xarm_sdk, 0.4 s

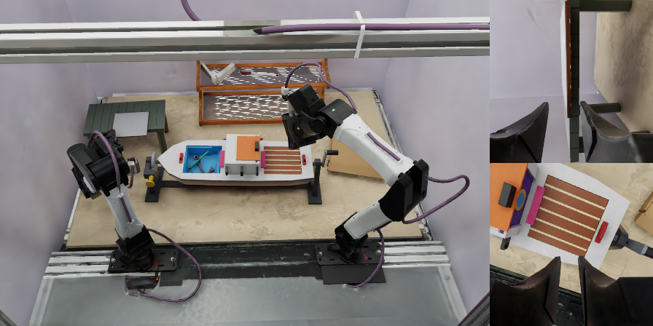R 232 -144 258, 60 23 -76, 34 -94 -2, 22. L 380 422 151, 87 -48 -9, -10 0 -100, 35. Camera -638 29 1172, 66 -2 -75, -4 -100 0
right.set_servo_cartesian([231.6, -144.5, 257.7, -178.5, -40.2, 18.9])
right.set_gripper_position(219)
left.set_servo_cartesian([379.7, 421.7, 151.3, -95.0, -2.7, -118.5])
left.set_gripper_position(345)

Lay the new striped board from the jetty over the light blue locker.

right.set_servo_cartesian([231.4, -144.4, 257.5, -178.5, -40.2, 18.9])
right.set_gripper_position(211)
left.set_servo_cartesian([385.3, 420.5, 151.4, -94.9, -3.1, -118.6])
